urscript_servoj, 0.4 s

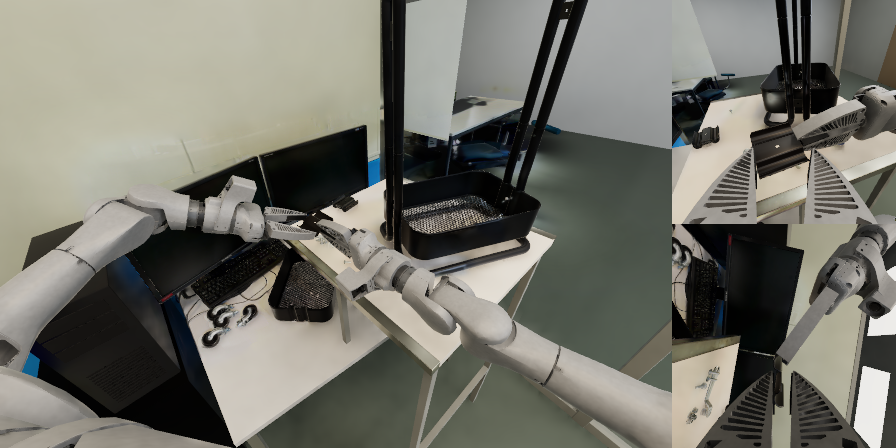R joints -24 -31 -62 -106 -64 -7 1, 575 213 146, 60 80 1, -15 10 98, 21. L joints 52 67 -8 -98 -42 20 -59, 578 264 149, 50 -74 -45, -84 -53 -7, 72. Base. Head 13 36. Camera 46 35 547, 79 22 -58, 20 -98 -9
servoj([-0.4236, -0.5436, -1.0768, -1.8418, -1.1119, -0.1199, 0.0223]) # right
rq_move(210) # right
servoj([0.9103, 1.1616, -0.1416, -1.7077, -0.7285, 0.3498, -1.0320]) # left
rq_move(102) # left
set_base([0.000, 0.000, 0.0000])
set_head([0.2236, 0.6333])

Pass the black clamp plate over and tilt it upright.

servoj([-0.4158, -0.5300, -1.0793, -1.8234, -1.1130, -0.1176, 0.0223]) # right
rq_move(211) # right
rq_move(113) # left
set_base([0.000, 0.000, 0.0002])
